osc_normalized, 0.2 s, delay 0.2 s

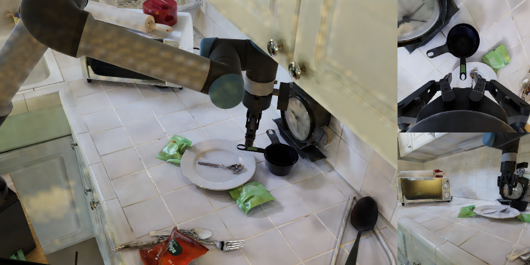R 567 -465 103, -4 6 -100, -88 -47 0, 60. Camera -287 -983 903, 60 50 -62, 63 -78 -1

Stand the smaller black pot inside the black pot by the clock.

[-0.305, 0.164, 0.028, 0.000, 0.000, 0.000, -0.41]
